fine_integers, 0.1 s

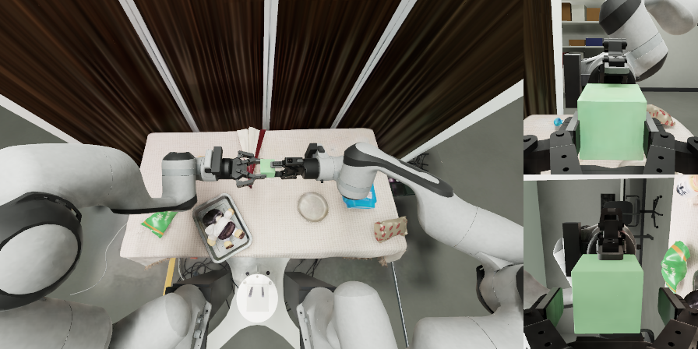R 459 -56 238, -5 100 0, 1 0 -100, 76. L 462 -19 238, 2 -100 1, -100 -2 0, 45. Camera 182 -19 861, 38 0 -92, 2 -100 1
45882,-5639,23760,-15731,-472,330,7582,46156,-1872,23760,12157,-11955,12298,4478

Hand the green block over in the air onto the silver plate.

46134,-5116,23966,-15723,-126,141,7578,46148,-1874,23754,12150,-11965,12310,460
